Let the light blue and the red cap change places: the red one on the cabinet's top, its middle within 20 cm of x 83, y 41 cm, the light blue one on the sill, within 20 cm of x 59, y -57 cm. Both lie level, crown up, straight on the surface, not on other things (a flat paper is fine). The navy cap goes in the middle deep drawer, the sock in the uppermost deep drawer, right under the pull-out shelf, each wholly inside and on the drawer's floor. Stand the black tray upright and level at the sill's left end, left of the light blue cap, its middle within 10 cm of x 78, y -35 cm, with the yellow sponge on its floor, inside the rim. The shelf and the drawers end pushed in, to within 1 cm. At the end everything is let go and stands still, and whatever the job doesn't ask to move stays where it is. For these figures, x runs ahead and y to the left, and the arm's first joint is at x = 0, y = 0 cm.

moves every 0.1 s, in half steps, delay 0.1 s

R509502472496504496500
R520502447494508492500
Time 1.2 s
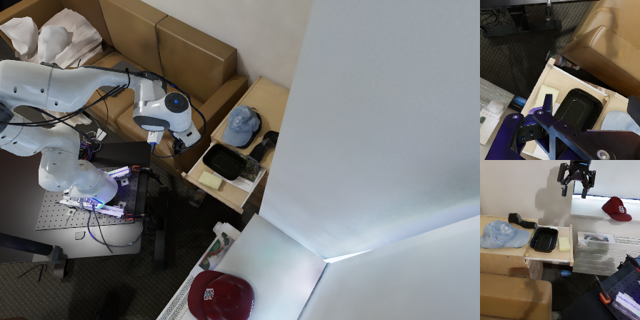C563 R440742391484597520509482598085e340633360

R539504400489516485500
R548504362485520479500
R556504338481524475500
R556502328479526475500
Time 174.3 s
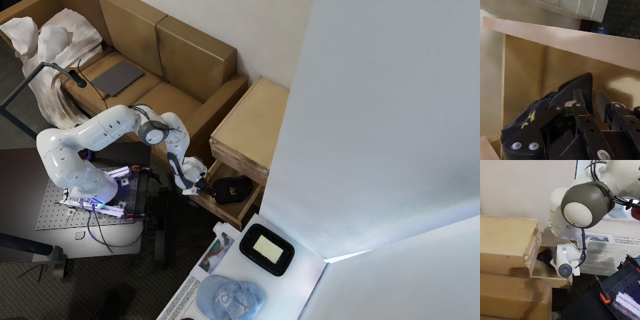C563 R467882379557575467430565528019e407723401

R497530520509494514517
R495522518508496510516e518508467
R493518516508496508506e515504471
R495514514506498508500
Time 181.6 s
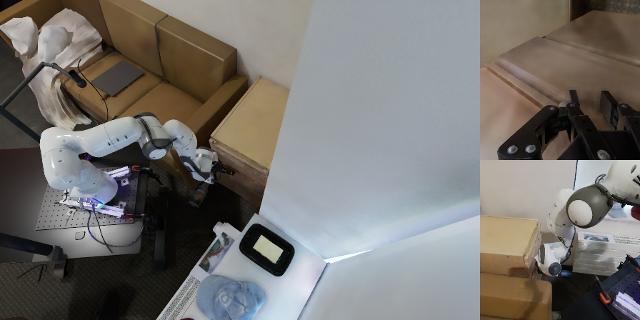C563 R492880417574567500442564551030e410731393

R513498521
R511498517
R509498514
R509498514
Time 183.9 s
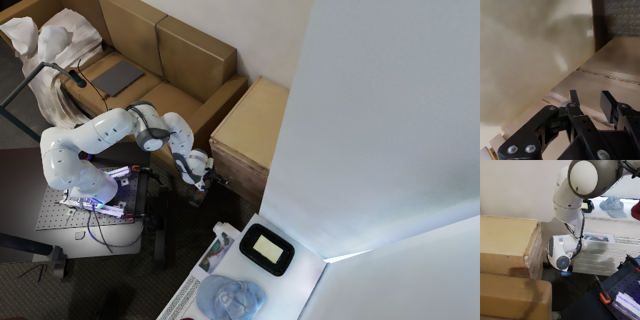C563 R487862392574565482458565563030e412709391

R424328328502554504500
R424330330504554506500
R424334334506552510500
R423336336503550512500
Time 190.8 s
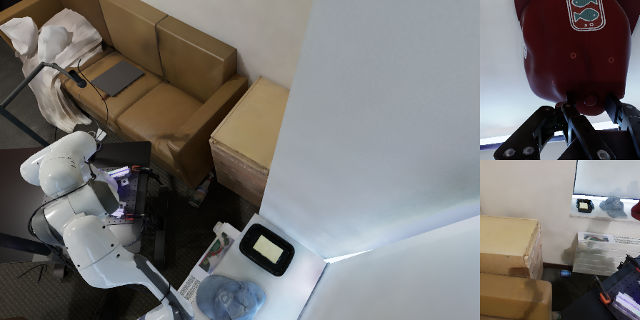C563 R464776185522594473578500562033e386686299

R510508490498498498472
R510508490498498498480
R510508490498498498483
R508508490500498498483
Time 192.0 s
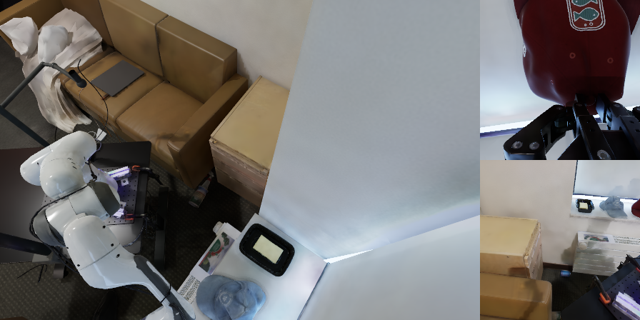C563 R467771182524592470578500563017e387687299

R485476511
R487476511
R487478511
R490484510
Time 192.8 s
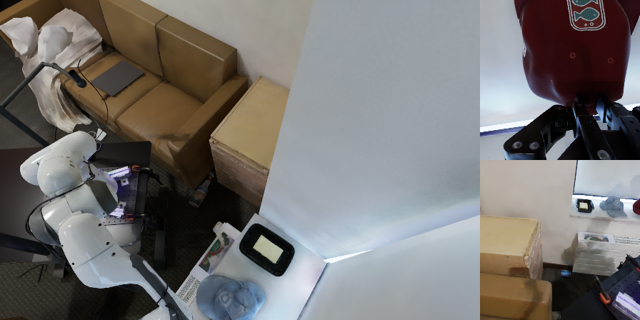C563 R465768183523593472578499563017e386684299

R500504502
hold
R504496498
R504496498
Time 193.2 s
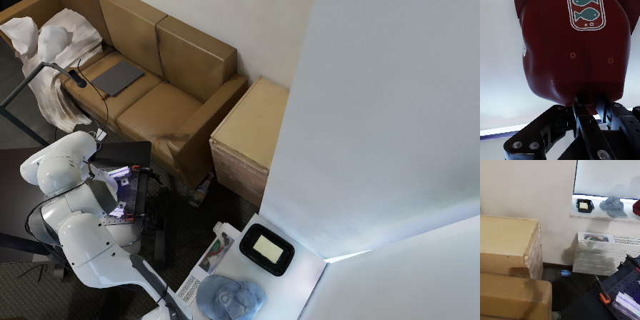C563 R465769184523594473578499563017e386684300

R504498498
hold
hold
hold
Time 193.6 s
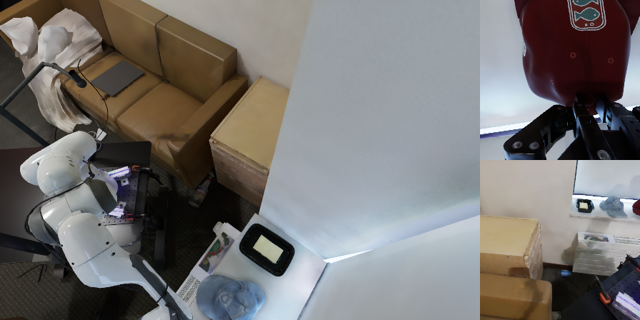C563 R465768184524593473578499563017e386684300

hold
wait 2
R485484517
R472468537
R447440574
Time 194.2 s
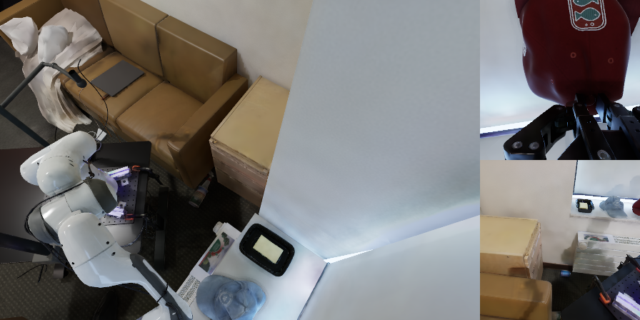C563 R465768184524593472578499563017e385681301

R427416605502502502490
R416404638
R410400662
R423414685502496504490
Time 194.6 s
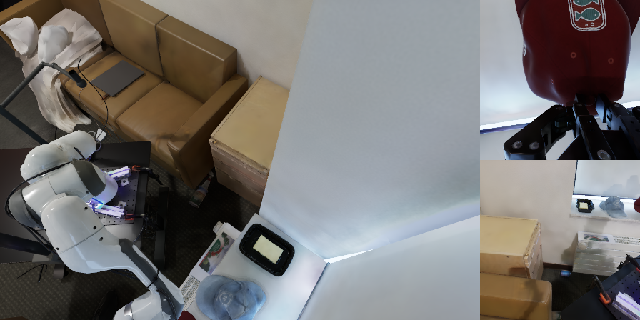C563 R458755197525593471578499563017e379663312

R435430695502490504490
R461454702502482504490
R483470701500478504490
R503482694498474502490
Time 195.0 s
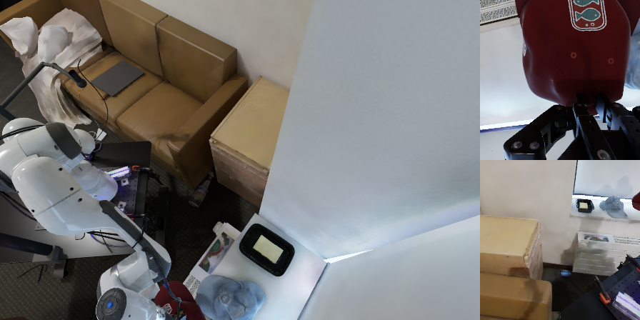C563 R454746225526593475572498569017e369646328

R519490687498472502490
R528492681498472502490
R532492676498474502490
R536490670496474500490
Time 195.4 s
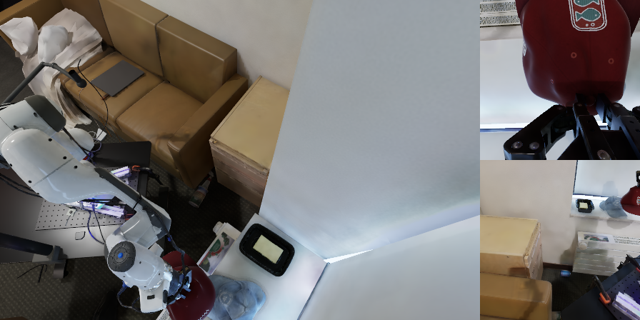C563 R458746251529593479562498579017e362639339

R538490668496474500490
R538490666496474500490
R540488664496474500490
R541490662496474500490
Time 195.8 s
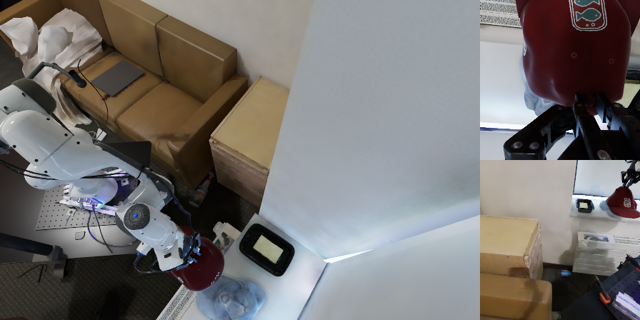C563 R465747278532593484549498587017e357636347

R541490660496474500490
R539494660496474500490
R541496660496476500490
R539500660498474500490
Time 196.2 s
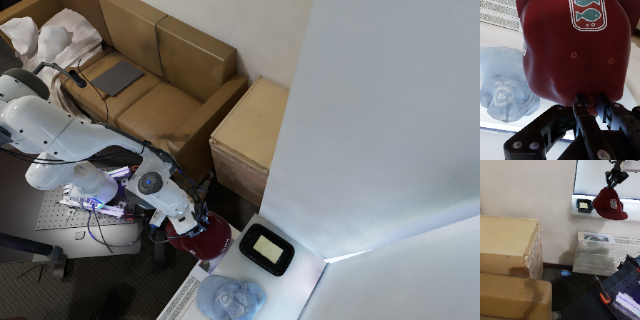C563 R472747305534593489534499594017e354635352

R539504660498472498490
R539506660498472498490
R539510660498472498490
R539512662498470498490
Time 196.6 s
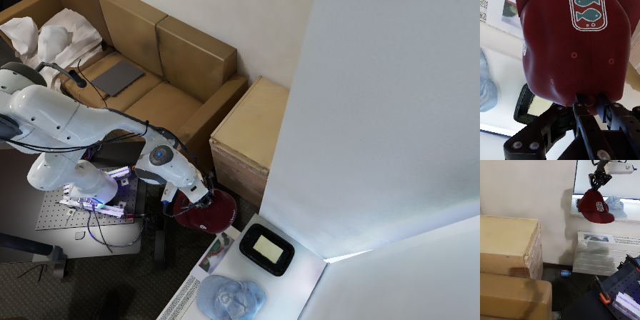C563 R477749332535593495518499598017e353634356

R538516664498470498490
R540522664498470498490
R544528664498470500490
R546532664500470500490
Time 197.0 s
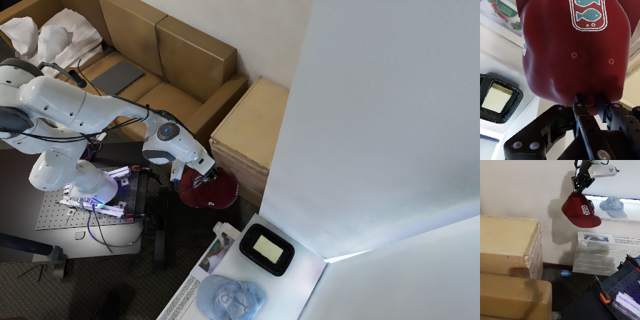C563 R479751359536593500501499600017e355635360

R554532667500470500490
R566530667500470498490
R574532670502468498490
R586536668502470500490
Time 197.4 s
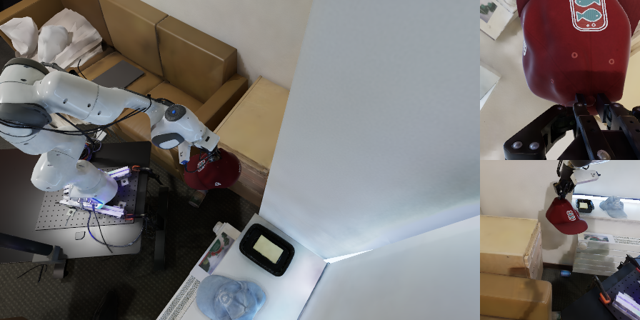C563 R481756385535593506483500598017e361637362

R596540669502472500490e621554534
R608542665502478500490e630568544
R617548662502484500490
R627552654500486500490
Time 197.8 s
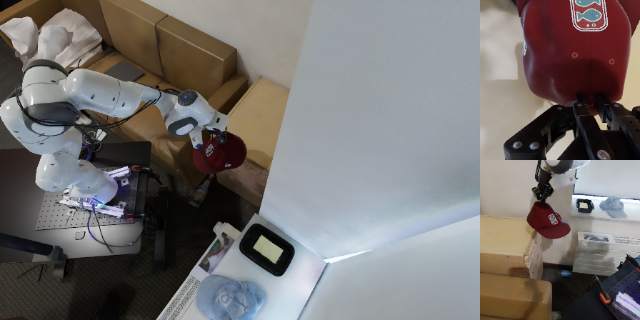C563 R490761414535593514466499594017e376643367

R635556646498490502490
R646558641496490502490
R652558641496492502490
R650558635496492500490
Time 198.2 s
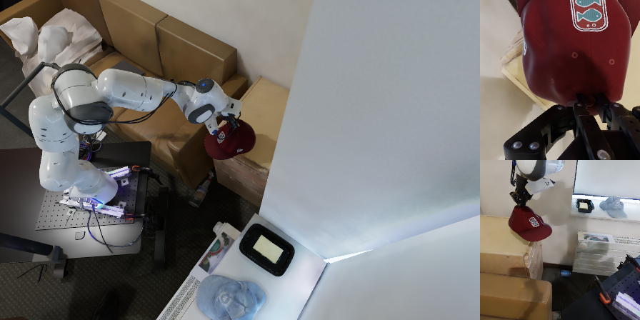C563 R503767436533593517458498591017e390655375

R646558631496494500490
R633558610496496500490
R622556594496496500490
R601558567
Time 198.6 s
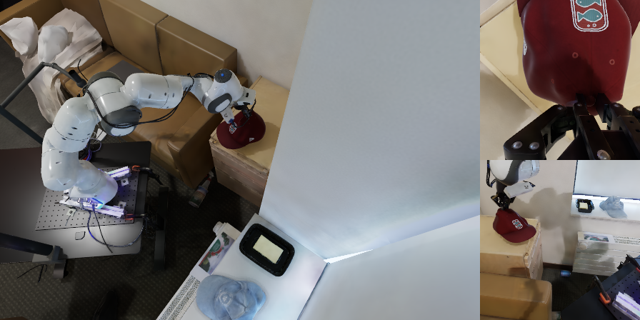C563 R516774454531593519454497589017e402672384

R586558546
R567562525
R555564513494500496490
R544556502494500496490
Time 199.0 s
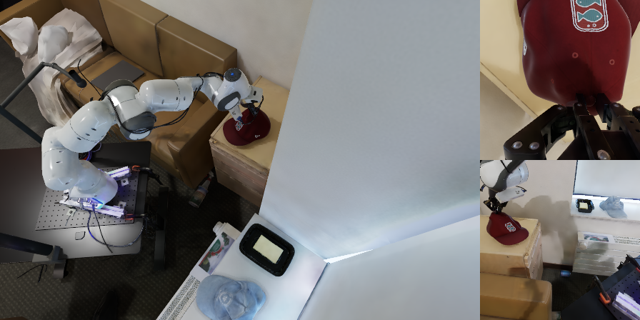C563 R522781461530593520453497588017e407684388

R538546498494500496490
R534532496496502496490
R532522495496502496490
R532514495496502496528
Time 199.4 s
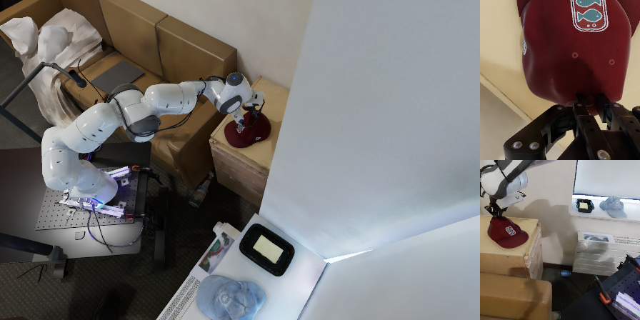C563 R524787461530594519453497588017e409689389

R528512493496502496528
R526512493494502496528
R526512493494502496520
R526512493494502496510
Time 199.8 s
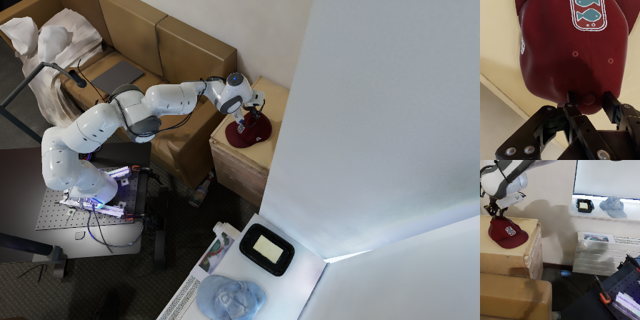C563 R525787461530593519453497588039e409690390

R524508495
R522498497
R518494497
R512494497
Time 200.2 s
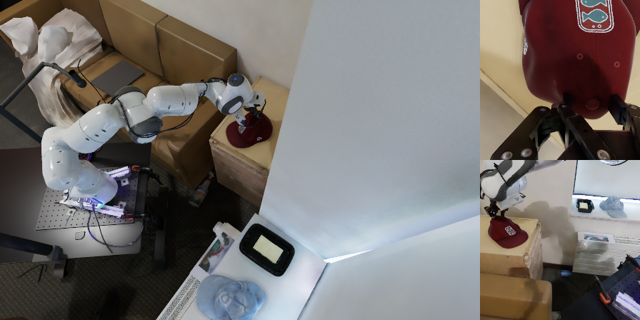C563 R527789461531593517452500588045e410693391

R506496498
R502496498
R498496500
R496496500
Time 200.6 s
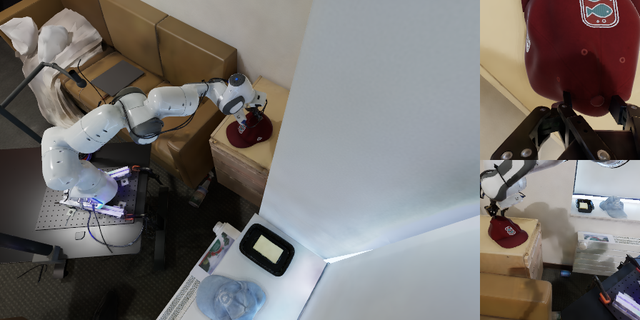C563 R528789461532593517453500588045e410695391

R496496500
R496496500
R496496500
R496496500
R496496500
R496496500
R496496500
R494472498
R492446498
R482416491
R471396485
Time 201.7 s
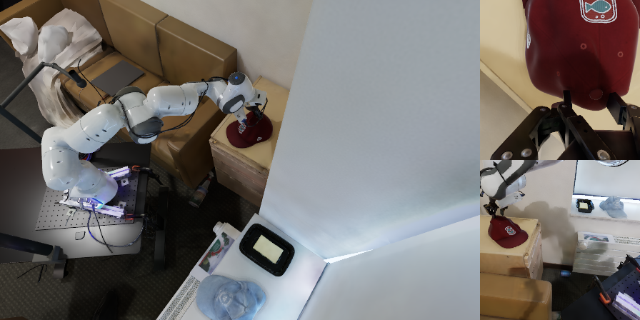C563 R529786461533593517453500589045e409692391

R441386471500498504515
R418384456500498506515
R398394445500500506527
R387402441502500506517
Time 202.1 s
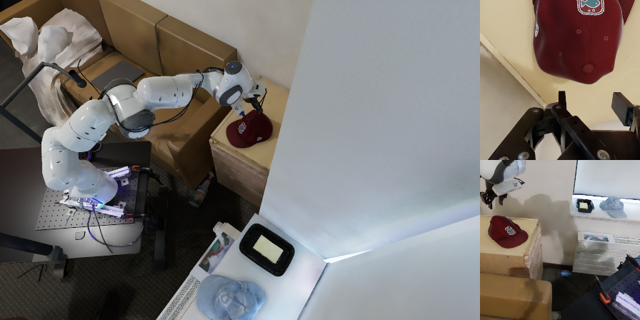C563 R524767458534593517453501588061e404678387

R388420445502500506521
R394432453504498504515
R412450464504498504511
R427464473506498504500
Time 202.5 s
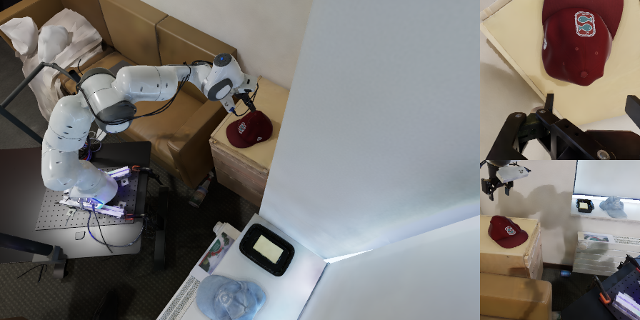C563 R514756452533593515454502589082e397663382

R449480484506498502500
R466492492506498502500
R476498499506498500500
R484500505508498500500
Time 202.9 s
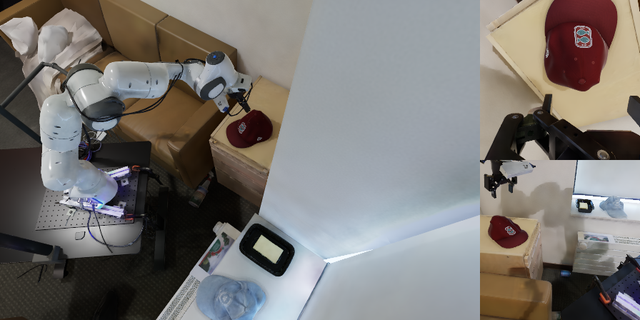C563 R508752449532594514454502589086e392657380

R488500505508498500500
R488498505508498500500
R490496504
R492496502
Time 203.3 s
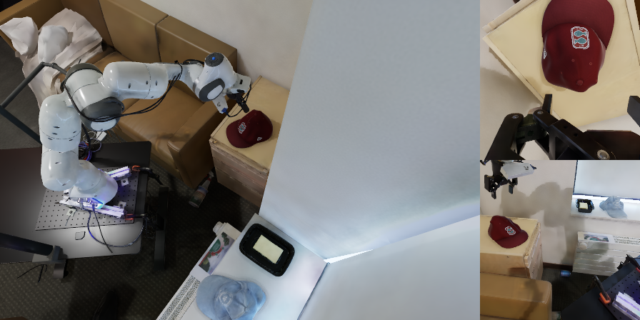C563 R507753449532593517454500589086e391656379

R496496500
hold
hold
hold
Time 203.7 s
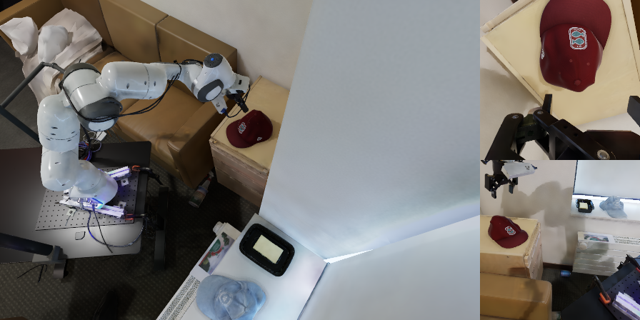C563 R506752449532593518453499588086e390655378

hold
hold
hold
hold
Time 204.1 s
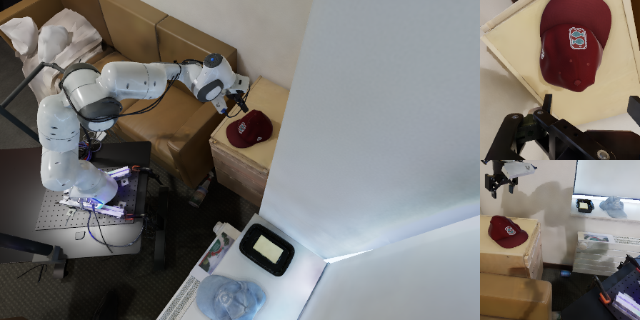C563 R506752449532593518453499588086e390655378

hold
hold
hold
hold
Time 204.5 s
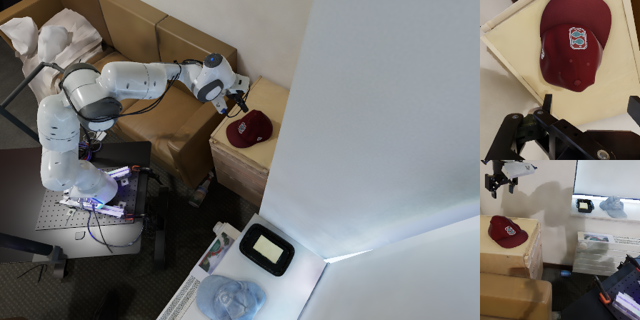C563 R506752449532593518453499588086e390655378

hold
hold
hold
hold
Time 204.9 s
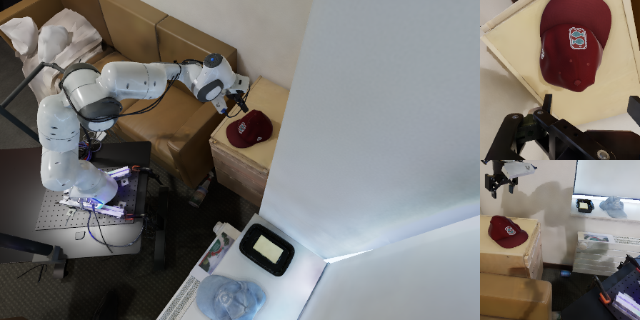C563 R506752449532593518453499588086e390655378

done
